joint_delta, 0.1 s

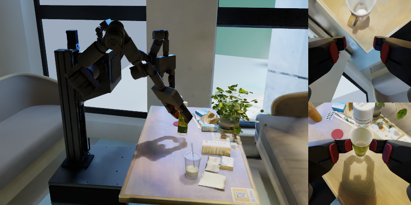R joints 39 81 111 105 95 4 -139, 524 -110 140, 41 43 -80, 71 -70 -1, 39. L joints -148 -62 125 -113 -73 132 -21, 383 423 137, 1 -2 -100, -71 -70 1, 106. Camera 517 -1776 850, -10 93 -34, 99 10 0

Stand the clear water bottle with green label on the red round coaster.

R483552551464480463564498
